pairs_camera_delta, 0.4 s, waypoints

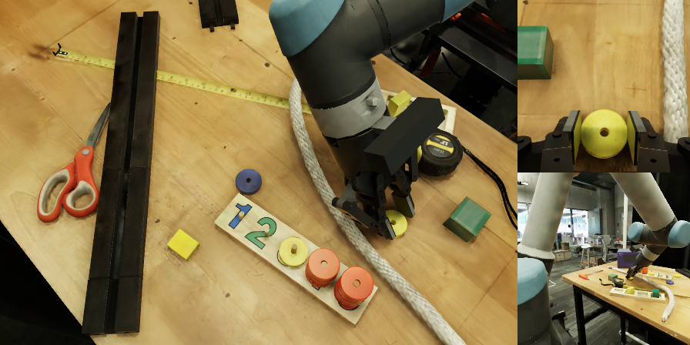R 173 55 545, 45 74 50, -70 64 -32, 33. Camera 538, -1 -46 -89

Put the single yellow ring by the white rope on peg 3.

position x=+0 y=-4 z=-7 rotation rx=+0.0 ry=-0.1 rz=+0.0 grip=-13
